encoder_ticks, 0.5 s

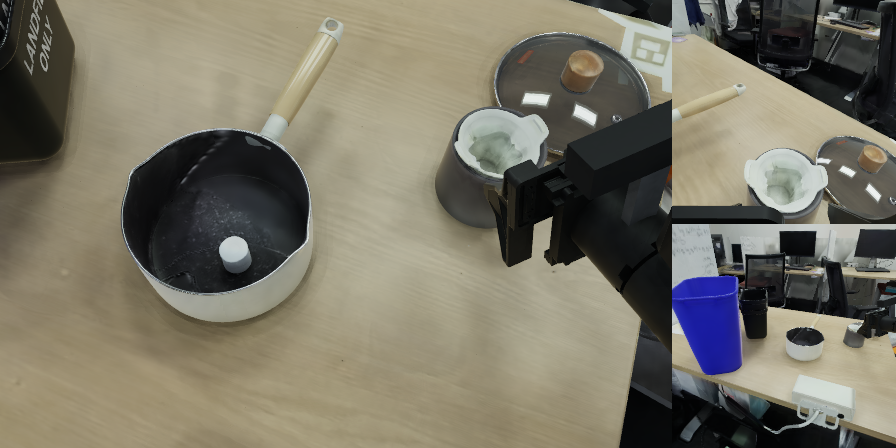R joints -16 116 57 43 2 -5, 510 -155 101, 91 -30 -28, -28 -96 10, 74. Camera 403 153 559, 35 -29 -89, -63 -77 1
1868,3366,2691,2540,2070,1990,74

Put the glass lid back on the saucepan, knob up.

1880,3332,2659,2534,2084,1978,74
